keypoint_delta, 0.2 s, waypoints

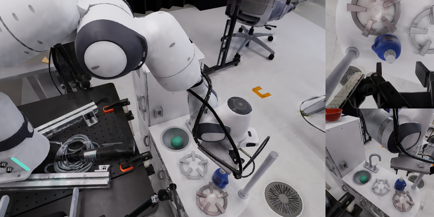R 241 786 422, 7 100 1, -67 4 74, 54. Camera 965, 0 74 67, 100 0 0

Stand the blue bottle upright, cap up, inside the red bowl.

R510507496497502505497499505
